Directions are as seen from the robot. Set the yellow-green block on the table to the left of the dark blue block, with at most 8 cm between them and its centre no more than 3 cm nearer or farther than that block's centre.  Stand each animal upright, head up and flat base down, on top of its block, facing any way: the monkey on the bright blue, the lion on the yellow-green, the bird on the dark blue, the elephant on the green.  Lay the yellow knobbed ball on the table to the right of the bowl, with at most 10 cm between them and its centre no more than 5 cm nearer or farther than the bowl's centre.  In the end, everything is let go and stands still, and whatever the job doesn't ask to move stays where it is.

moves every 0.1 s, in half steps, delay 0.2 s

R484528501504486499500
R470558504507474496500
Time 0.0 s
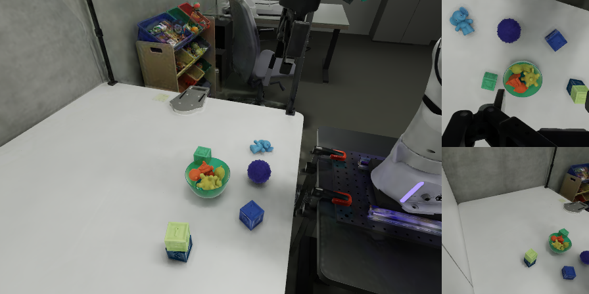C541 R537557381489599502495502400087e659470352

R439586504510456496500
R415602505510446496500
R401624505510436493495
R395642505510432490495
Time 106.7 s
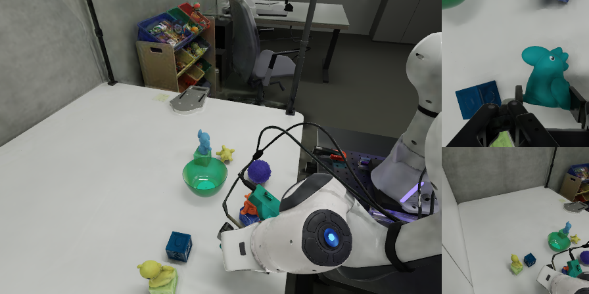C541 R510650322469587539575548454052e596505294

R463546483496498510490
R465536481496498510490
R468528482496498510490
R475520486499496507490
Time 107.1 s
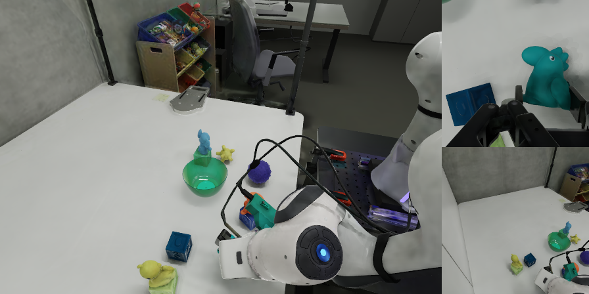C541 R508657323468586540574549455052e594511291

R482514490500494503490
R480510489499494504522
R480508486499494504522
R479506487499494504522
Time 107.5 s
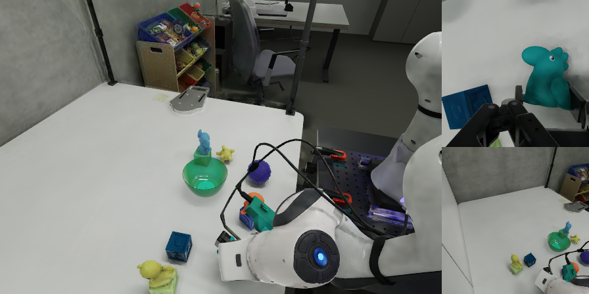C541 R508659323468586540575549455052e594514291

R479506487499494504515
R479506487499494504505
R479506487499494504500
R479506487499496504500
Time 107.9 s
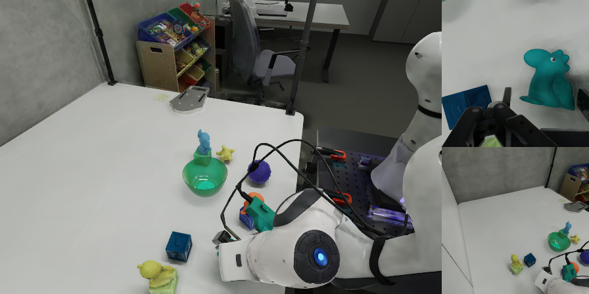C541 R508659323468586540575549455074e594514290

R482506490
R487506496
R493504499
hold
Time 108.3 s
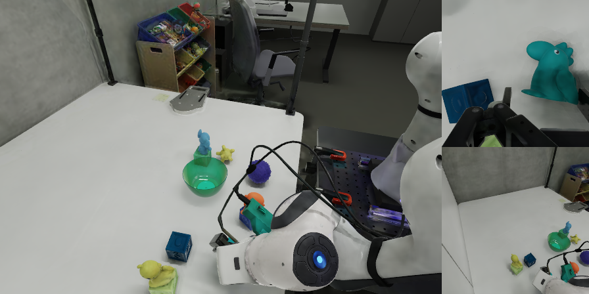C541 R506659322466585539575550457074e593515290

hold
hold
R503498497
R504498499
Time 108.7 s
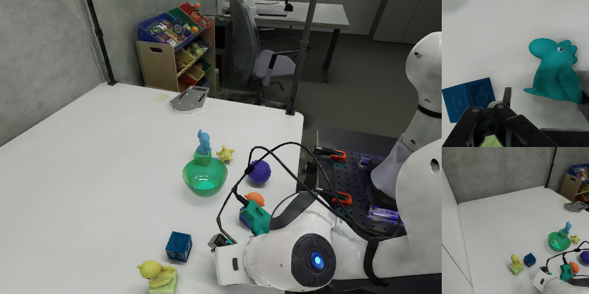C541 R505660322465585539575551457074e593516290

R504498499
R504498499
R504498499
R504498499
R503498500
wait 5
R514478494
R524458487
R533440482500500497500
R535428479
R526434486492506494500
